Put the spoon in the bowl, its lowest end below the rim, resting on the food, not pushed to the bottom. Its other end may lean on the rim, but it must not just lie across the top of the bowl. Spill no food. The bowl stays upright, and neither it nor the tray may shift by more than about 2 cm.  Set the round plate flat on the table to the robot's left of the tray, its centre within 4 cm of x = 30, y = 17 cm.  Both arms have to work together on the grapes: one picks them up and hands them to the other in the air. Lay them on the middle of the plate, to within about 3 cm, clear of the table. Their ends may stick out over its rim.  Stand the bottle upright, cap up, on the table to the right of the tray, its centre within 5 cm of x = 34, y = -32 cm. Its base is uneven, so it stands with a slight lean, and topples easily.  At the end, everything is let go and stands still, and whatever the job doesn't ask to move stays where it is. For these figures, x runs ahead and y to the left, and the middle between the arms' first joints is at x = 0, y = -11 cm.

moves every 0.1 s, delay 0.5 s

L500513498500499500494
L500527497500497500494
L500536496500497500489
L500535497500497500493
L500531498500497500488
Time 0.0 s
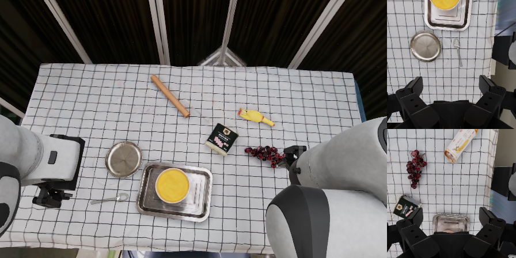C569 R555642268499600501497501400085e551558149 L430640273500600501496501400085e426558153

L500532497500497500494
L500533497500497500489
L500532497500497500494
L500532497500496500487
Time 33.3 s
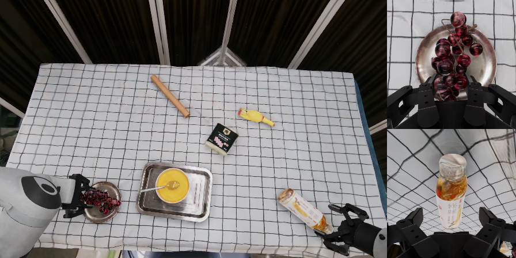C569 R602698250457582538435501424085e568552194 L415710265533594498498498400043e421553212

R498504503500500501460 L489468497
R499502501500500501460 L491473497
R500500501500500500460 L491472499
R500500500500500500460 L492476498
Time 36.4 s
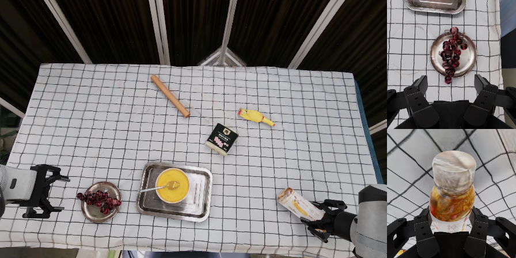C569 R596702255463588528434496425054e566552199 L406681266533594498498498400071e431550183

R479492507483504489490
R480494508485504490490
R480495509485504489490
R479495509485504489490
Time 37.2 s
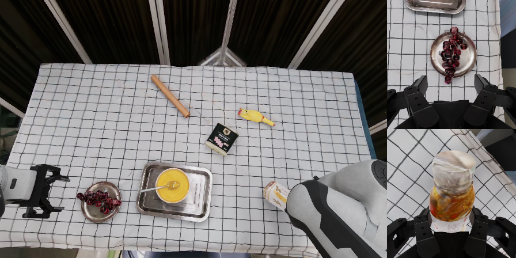C569 R579689259491599488423485438054e554549184 L406681266533594498498498400071e431550183

R478495510485503489490
R477495510485503490490
R478495510484504490490
R478494510484504490490
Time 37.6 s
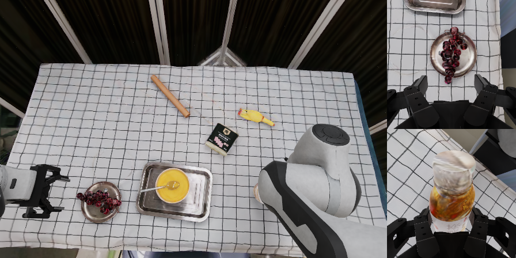C569 R569688262503594465417483446054e553550195 L406681266533594498498498400071e431550183

R478494511484504489490
R478494511485504489490
R488495508491502494490
R492499506493502495490
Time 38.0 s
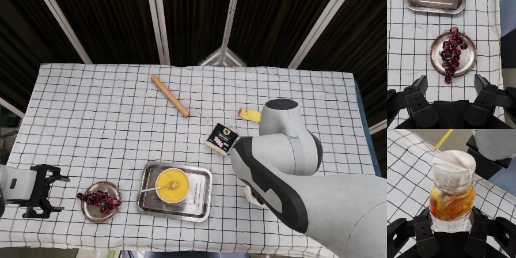C569 R559687265514582445413484454054e553554211 L406681266533594498498498400071e431550183

R492501503493502495490
R487504505491502494490
R491504506495501496490
R499500503497501499490
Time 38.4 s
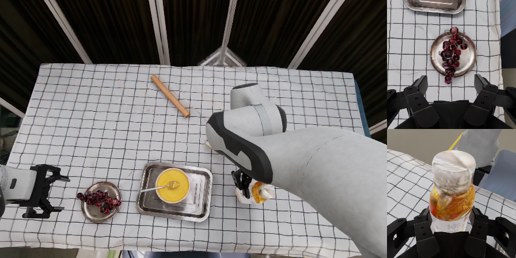C569 R549686268520566428408487462054e551562228 L406681266533594498498498400071e431550183

R503500501
R501504501498500499490
R499506501
R499506502
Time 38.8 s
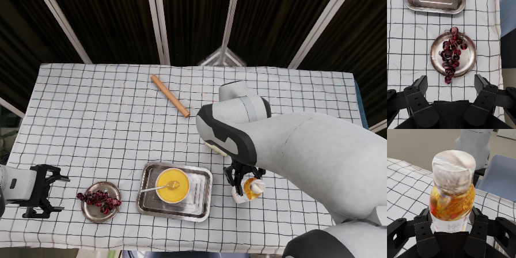C569 R545688270523557421407489466054e550568237 L406681266533594498498498400071e431550183

R500504502499501499490
R501502502
R501501502
hold
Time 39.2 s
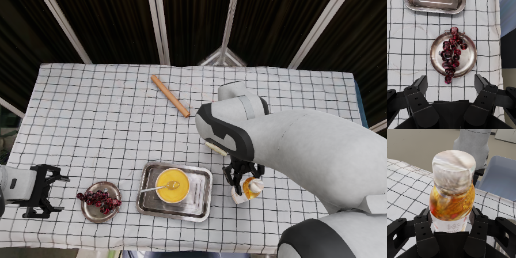C569 R545690270522556420407489466054e550570239 L406681266533594498498498400071e431550183

hold
hold
hold
R501500501500500499532
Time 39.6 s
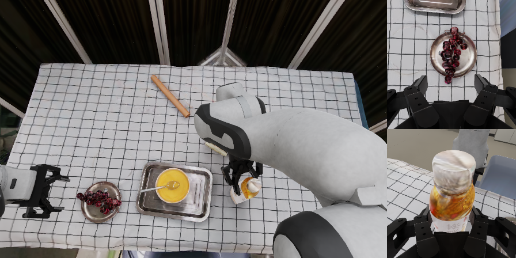C569 R545692270522555419406489467054e549571241 L406681266533594498498498400071e431550183

R501500502500500500532
R500499502500499500532
R500498501500500500524
R496491510500500500515
R493485519500500500505
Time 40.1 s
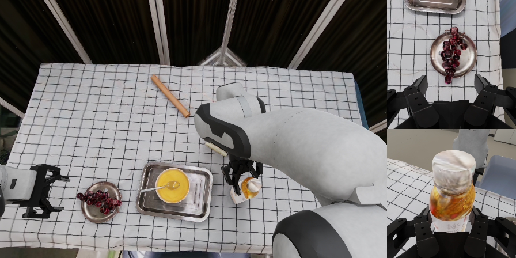C569 R545692270522554419406490467054e549572241 L406681266533594498498498400071e431550183

R490479526
R490480525
R491475524
R492468524
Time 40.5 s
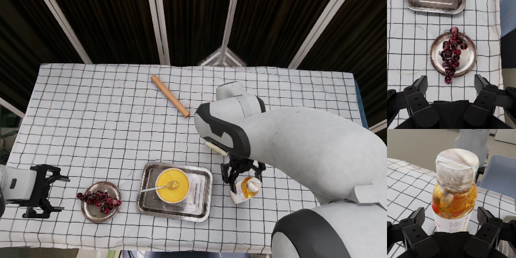C569 R545692271523555419406490467083e549572242 L406681266533594498498498400071e431550183

R492463520
R493463515
R496480506
R499493501
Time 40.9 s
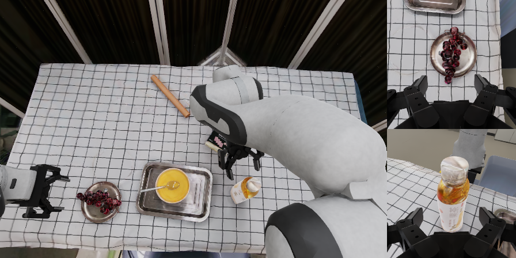C569 R542684282523555420406490466085e548574244 L406681266533594498498498400071e431550183

R500502498
hold
R499498499
R499498499
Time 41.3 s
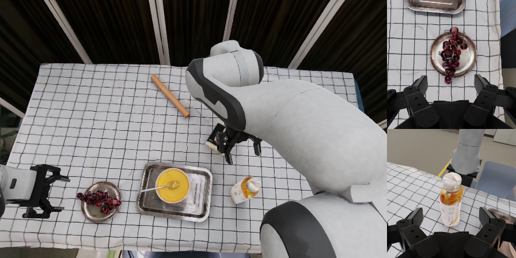C569 R540671290523555420406490467085e547575244 L406681266533594498498498400071e431550183

hold
hold
hold
hold
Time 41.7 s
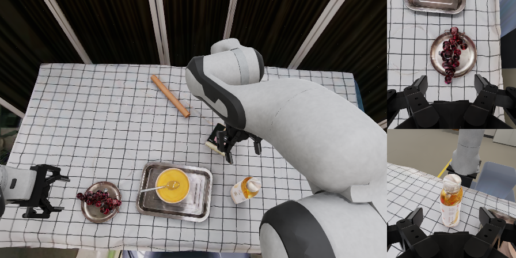C569 R540671290523555419406490467085e547575244 L406681266533594498498498400071e431550183

hold
hold
hold
hold
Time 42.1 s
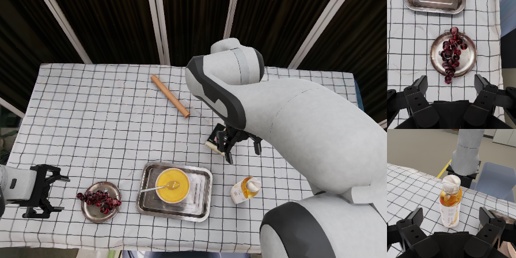C569 R540670290523554419406490467085e547575244 L406681266533594498498498400071e431550183

hold
hold
hold
hold
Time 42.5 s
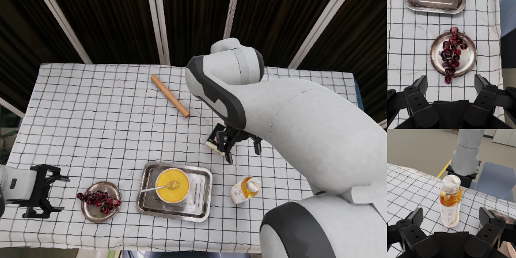C569 R540670290523554419406490467085e547575244 L406681266533594498498498400071e431550183

hold
hold
hold
hold
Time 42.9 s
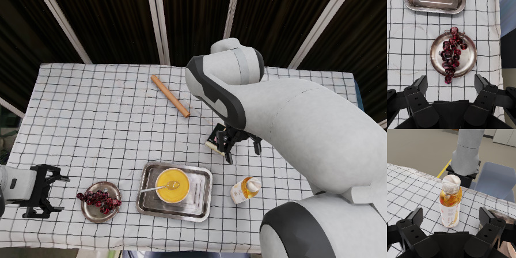C569 R540670290523555419406490467085e547575244 L406681266533594498498498400071e431550183

done
